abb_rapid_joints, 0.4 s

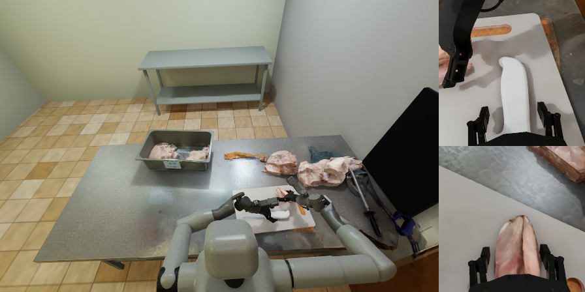R joints 40 88 -60 -98 69 23 22, 463 -370 35, 59 38 -71, 54 -84 -1, 72. L joints -56 1 73 -82 -40 45 -22, 345 -283 33, 1 -79 -62, -100 -1 0, 72. Camera -113 27 1123, 69 0 -72, -4 -100 -3
T_ROB_R: MoveAbsJ [40.3,87.8,-60.5,-98.5,68.6,23.3,22.5], vmax, fine, tool0;
T_ROB_R: g_MoveTo 71.9;
T_ROB_L: MoveAbsJ [-55.8,1.1,73.5,-81.6,-40.2,44.7,-22.2], vmax, fine, tool0;
T_ROB_L: g_MoveTo 71.5;

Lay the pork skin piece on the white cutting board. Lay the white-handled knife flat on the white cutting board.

T_ROB_R: MoveAbsJ [42.0,89.4,-59.2,-100.0,69.6,25.8,23.5], vmax, fine, tool0;
T_ROB_R: g_MoveTo 72.2;
T_ROB_L: MoveAbsJ [-57.7,1.4,71.2,-84.4,-41.9,48.7,-22.3], vmax, fine, tool0;
T_ROB_L: g_MoveTo 72.4;
